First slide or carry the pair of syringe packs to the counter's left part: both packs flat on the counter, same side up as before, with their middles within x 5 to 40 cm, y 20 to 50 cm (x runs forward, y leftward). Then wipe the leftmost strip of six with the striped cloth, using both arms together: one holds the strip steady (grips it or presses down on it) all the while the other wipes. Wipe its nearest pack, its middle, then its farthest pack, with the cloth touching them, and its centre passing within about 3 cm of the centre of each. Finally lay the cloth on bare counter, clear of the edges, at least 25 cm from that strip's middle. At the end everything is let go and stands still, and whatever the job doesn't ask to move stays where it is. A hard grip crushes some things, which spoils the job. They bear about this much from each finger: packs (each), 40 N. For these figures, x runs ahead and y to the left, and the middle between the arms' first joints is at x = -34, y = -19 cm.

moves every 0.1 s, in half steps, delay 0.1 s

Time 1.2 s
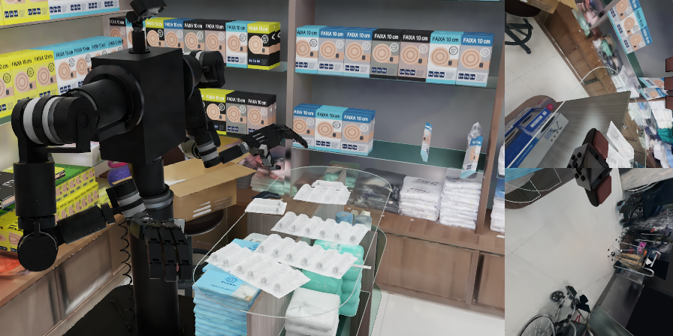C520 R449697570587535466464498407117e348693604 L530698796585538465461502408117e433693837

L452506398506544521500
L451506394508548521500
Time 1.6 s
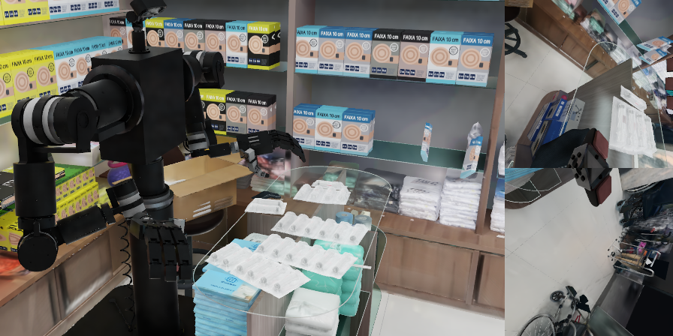C520 R449697570587535466464498407117e348693604 L520700774562553442432499427117e429692840

L449508395512548517500e482496498
L452516413509540514500
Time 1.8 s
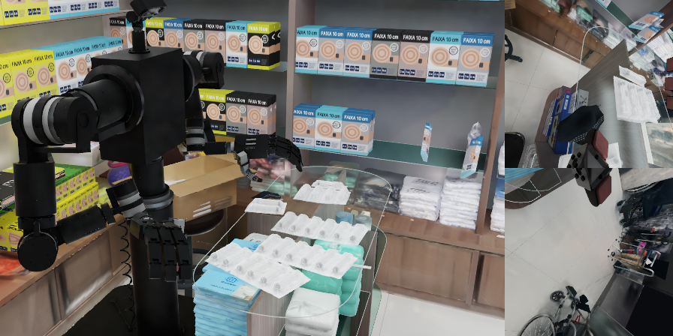C520 R449697570587535466464498407117e348693604 L515700762546560435419498441117e427692841

L455524429509534512500
L466528459506520506500
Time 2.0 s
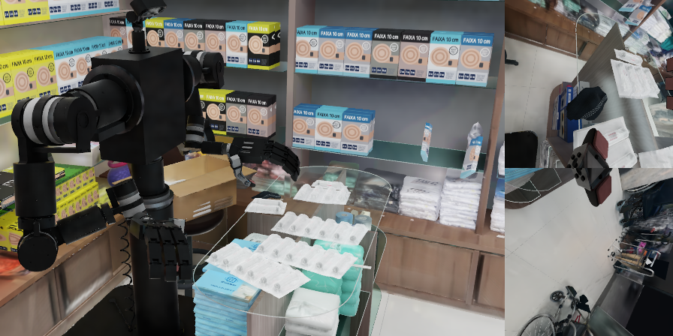C520 R449697570587535466464498407117e348693604 L509703753533565431412495453117e427692841

L477530489503508501500
L487520498e481494507
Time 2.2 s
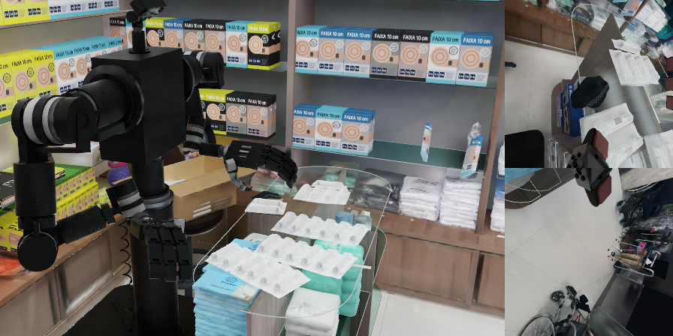C520 R449697570587535466464498407117e348693604 L506706750528566431409495459117e428691842

L498504501e482496498
hold
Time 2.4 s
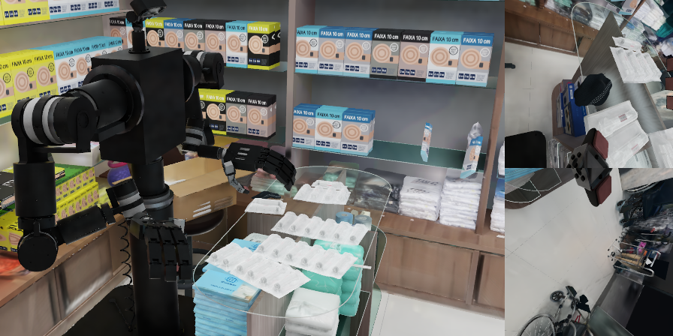C520 R449697570587535466464498407117e348693604 L505707750527567431409495460117e426691843

hold
hold
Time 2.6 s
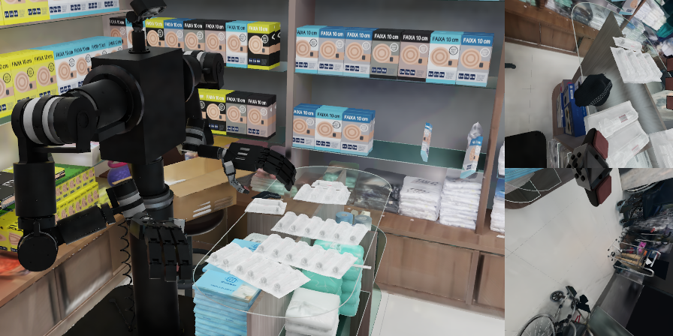C520 R449697570587535466464498407117e348693604 L505707750527567431409495460117e425691843

L501510497
L503520497
L506528498
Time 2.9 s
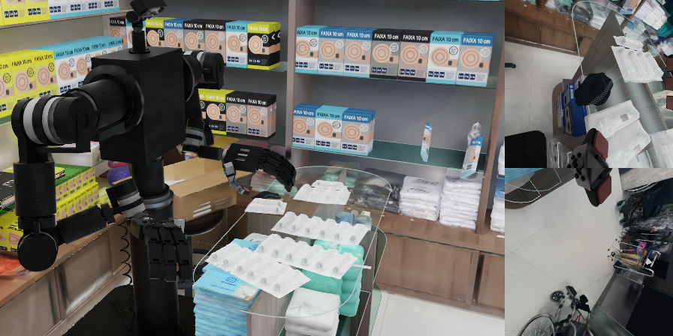C520 R449697570587535466464498407117e348693604 L505709749527567431409495459117e426691843

L508536497
L506534498e491498499
